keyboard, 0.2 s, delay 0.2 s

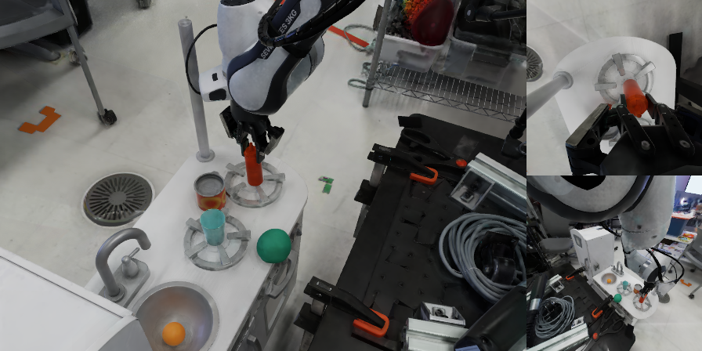R -22 715 679, 4 100 -4, 83 -5 -56, 35. Camera 820, 0 76 65, 100 0 0

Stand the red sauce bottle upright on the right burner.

> w1 x35
